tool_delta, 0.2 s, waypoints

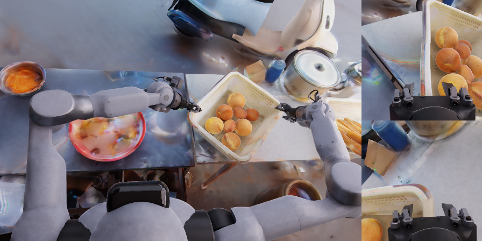R 656 897 603, 5 84 55, 74 34 -58, 61. L 212 889 579, 63 71 31, 72 -39 -57, 61. Camera 1096, 14 86 49, 99 -16 0

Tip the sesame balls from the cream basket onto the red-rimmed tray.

R498500509501498501499 L499500515500500500499
